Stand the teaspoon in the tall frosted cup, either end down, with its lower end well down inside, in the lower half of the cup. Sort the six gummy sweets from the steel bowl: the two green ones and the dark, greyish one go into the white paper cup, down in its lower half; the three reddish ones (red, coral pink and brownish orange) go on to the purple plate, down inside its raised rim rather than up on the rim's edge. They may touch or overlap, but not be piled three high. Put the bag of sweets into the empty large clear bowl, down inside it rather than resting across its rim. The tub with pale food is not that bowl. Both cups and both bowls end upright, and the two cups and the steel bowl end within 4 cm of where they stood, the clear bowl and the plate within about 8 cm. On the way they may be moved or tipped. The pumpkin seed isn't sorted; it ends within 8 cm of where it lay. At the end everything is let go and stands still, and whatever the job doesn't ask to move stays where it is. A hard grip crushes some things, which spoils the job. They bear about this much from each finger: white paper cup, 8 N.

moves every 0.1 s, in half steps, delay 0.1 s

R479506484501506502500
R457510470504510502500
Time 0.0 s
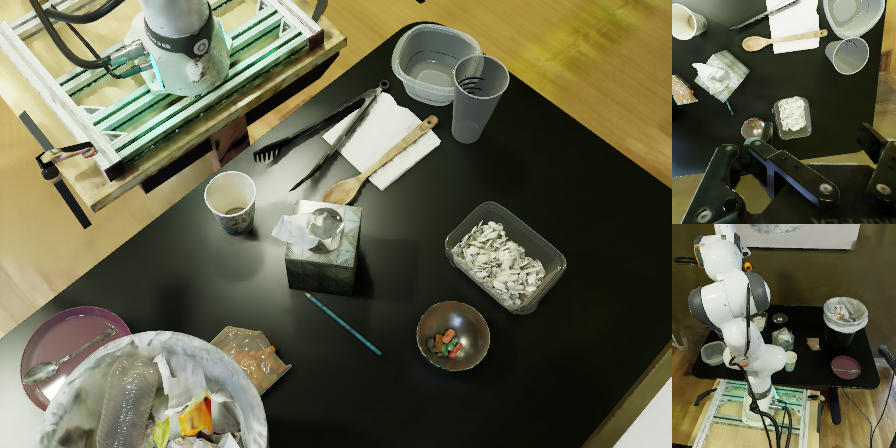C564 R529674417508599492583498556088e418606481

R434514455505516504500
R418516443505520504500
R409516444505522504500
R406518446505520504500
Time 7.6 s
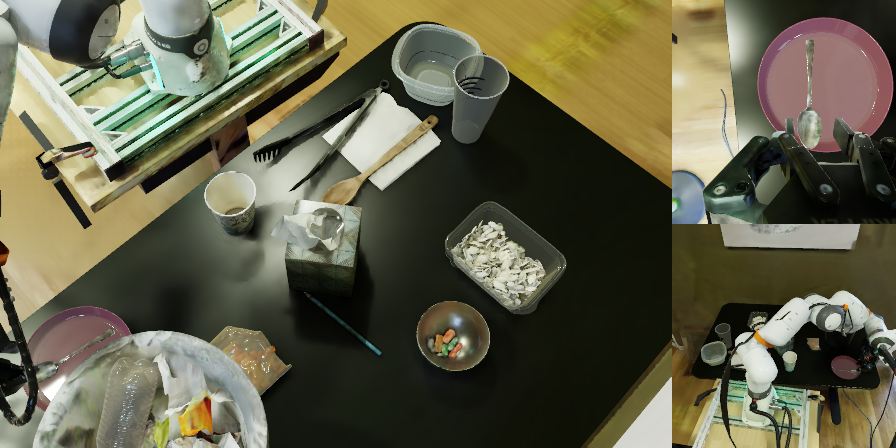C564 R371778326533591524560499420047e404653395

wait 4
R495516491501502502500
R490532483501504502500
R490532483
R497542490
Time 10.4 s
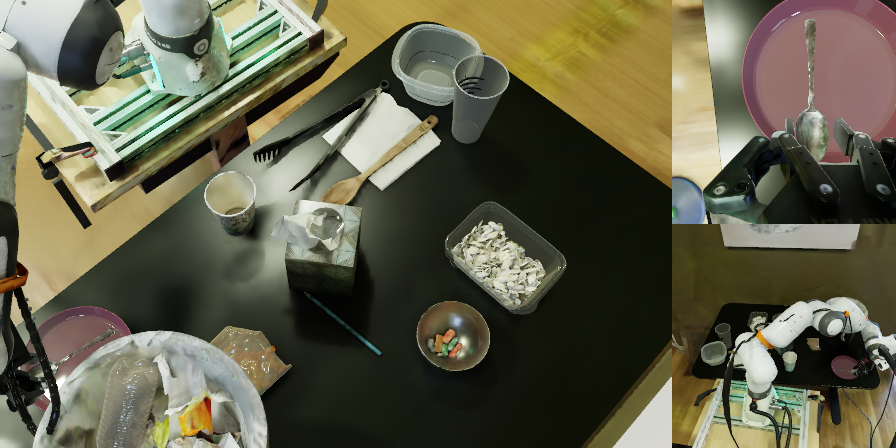C564 R373792325533591524558501419047e403661392

R502496503
R501496502
R503494501
R503494501
R503494501
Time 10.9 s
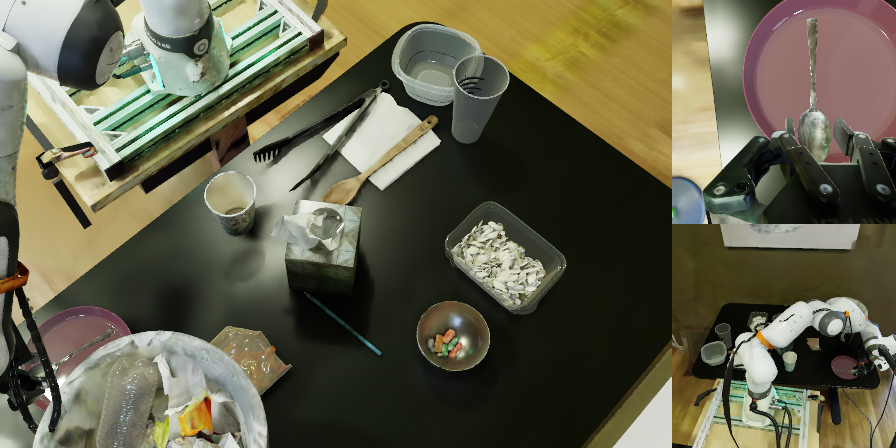C564 R373792326533591524558501419047e403661392

R501494502
R501496502
hold
hold
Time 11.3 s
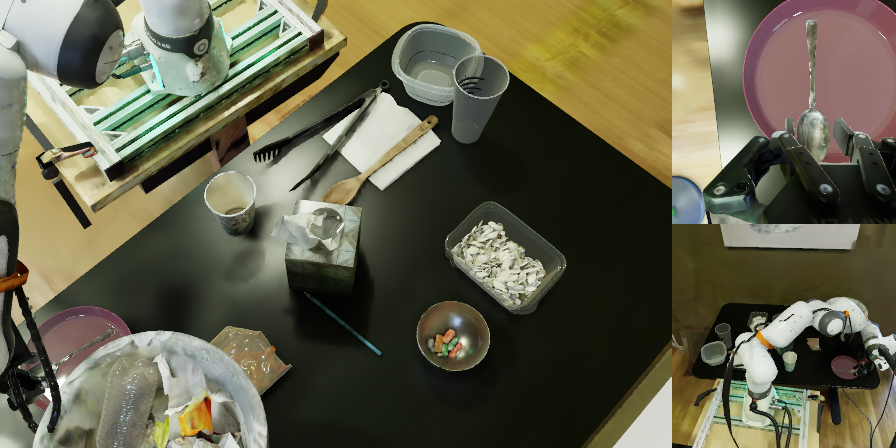C564 R373792326533591524558500419047e403660392

hold
hold
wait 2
R500500500500500500460
R500500500500500500460
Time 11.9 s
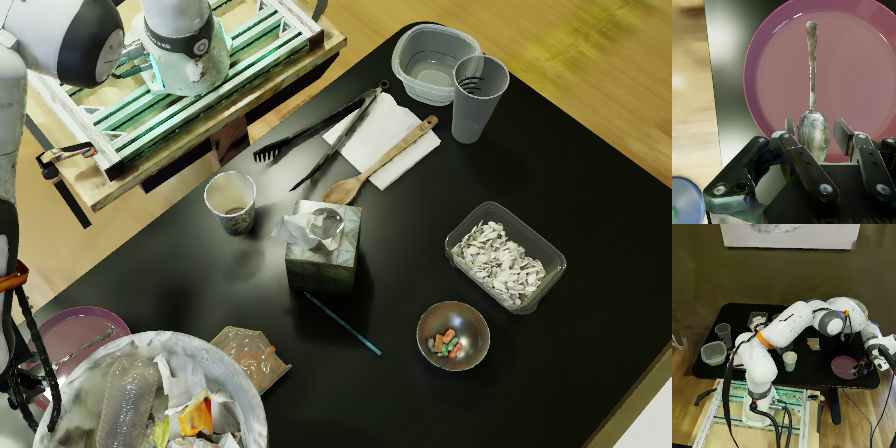C564 R373792326533591524558500419046e403660392

R500500500500500500460
R500500500500500500463
R500500500500500500464
R500500500500500500464
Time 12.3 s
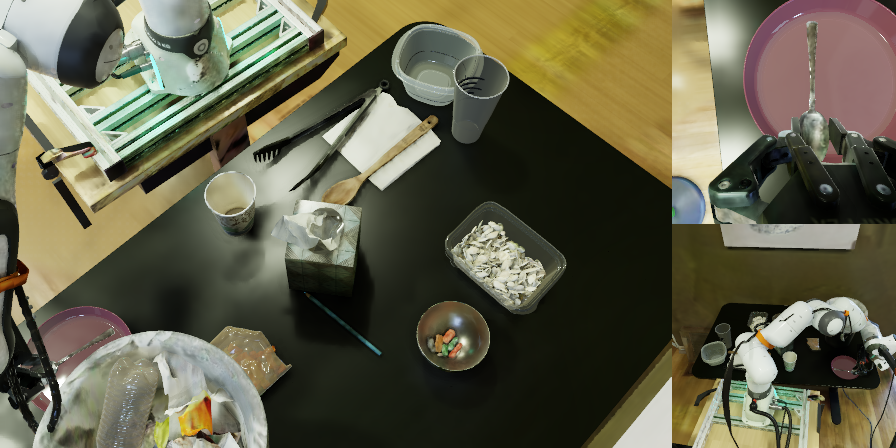C564 R373792326533591524558500419036e404659392

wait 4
R500468500
R500436500
R519410512498498504490
R538394526497494506490
R560404544496490509490
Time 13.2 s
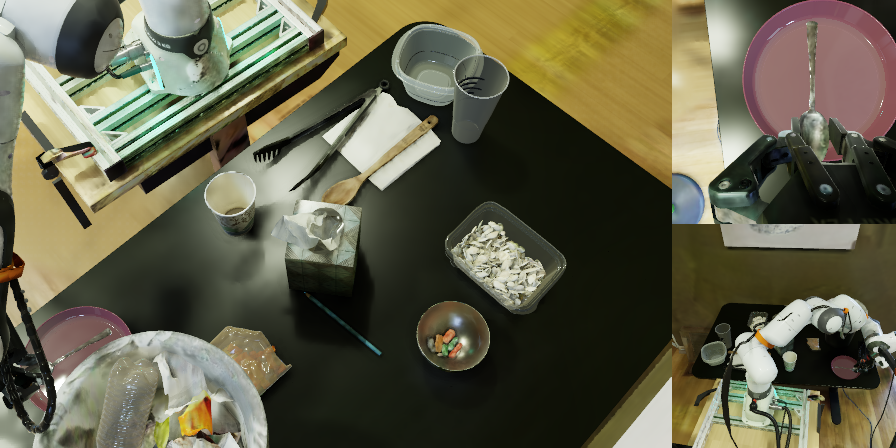C564 R374785324533592522558499419036e405655394

R571422554494486513490
R575440561493484516490
R573450566494482517490
R570452565494482517490
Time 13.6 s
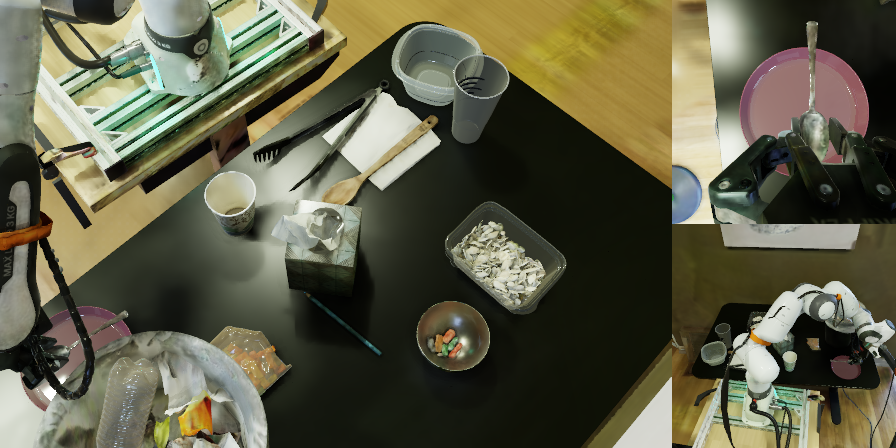C564 R387773329527594519563498423036e414639401

R567450563491484517490
R565448560489486518490
R564446555489486518490
R565446552489488518490
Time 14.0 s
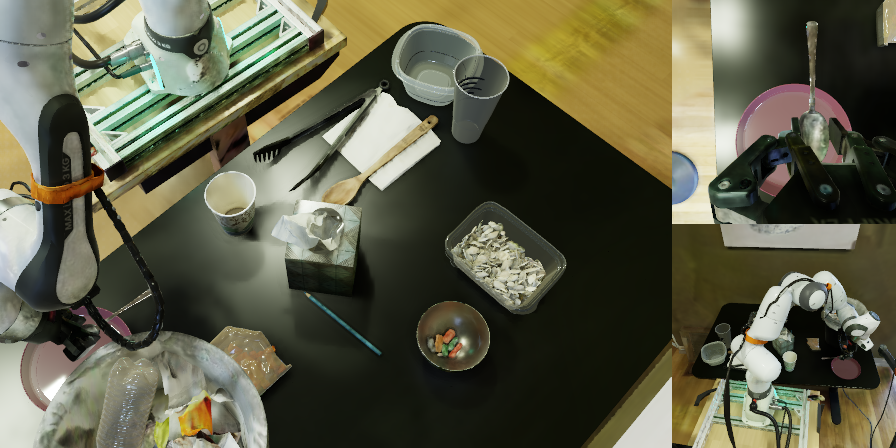C564 R397769335520597517569498428036e421629409

R568446549489488518490
R567446547488488516490
R566446545488488516490
R565448543486488515490
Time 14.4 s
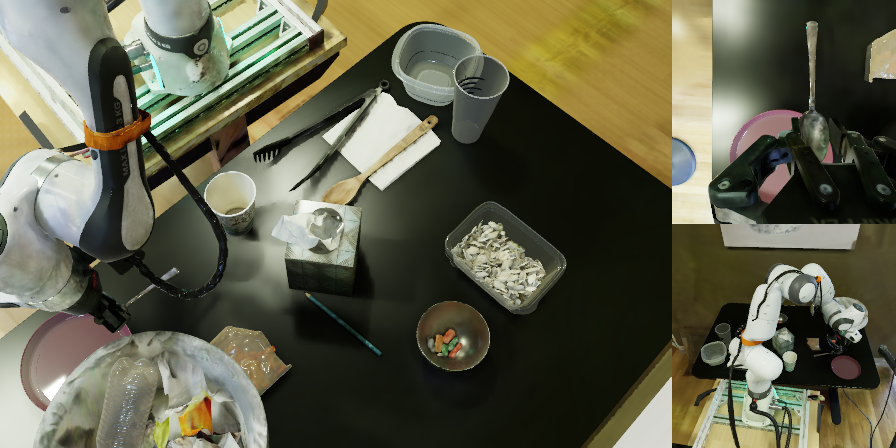C564 R410763341513598513575499434036e426620419

R565448541486488515490
R567448540486488515490
R568448537486488515490
R567448535485490514490
